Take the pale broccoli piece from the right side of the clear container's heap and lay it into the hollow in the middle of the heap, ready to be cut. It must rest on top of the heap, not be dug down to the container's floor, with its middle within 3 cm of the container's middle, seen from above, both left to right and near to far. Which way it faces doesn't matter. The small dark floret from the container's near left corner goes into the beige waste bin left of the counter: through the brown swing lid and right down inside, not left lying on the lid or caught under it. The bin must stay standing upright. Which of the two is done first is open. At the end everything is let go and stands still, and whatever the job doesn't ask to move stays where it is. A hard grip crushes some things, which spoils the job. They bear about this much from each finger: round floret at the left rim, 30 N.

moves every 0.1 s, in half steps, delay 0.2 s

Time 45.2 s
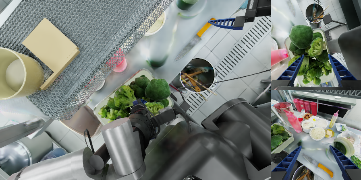C591 R565617316422559519523500597103e626588240 L511639221530595510541496409086e432569187

L511502505500504500500
L507500504
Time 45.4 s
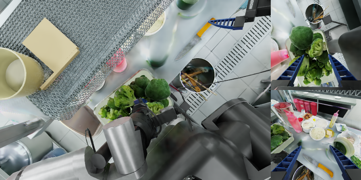C591 R565617316422559519523500597103e626588240 L512640221530595510540496409086e432569187

Le504488502
Le503488499
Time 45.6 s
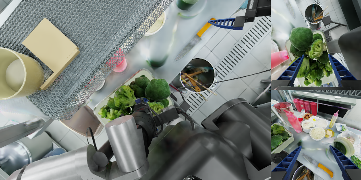C591 R565617316422559519523500597103e626588240 L513640222530595509539496408086e433569188

hold
hold
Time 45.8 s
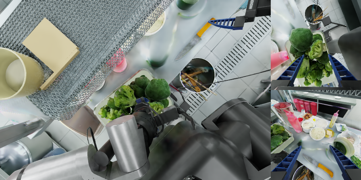C591 R565617316422559519523500597103e626588240 L513640222530595509539496408086e434568189

hold
L503522499
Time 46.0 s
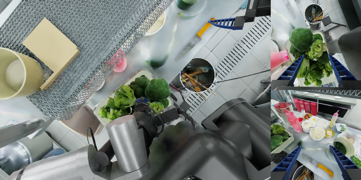C591 R565617316422559519523500597103e626588240 L513640222530595509539497408086e434567189

L506542496
L506536492
L510530494
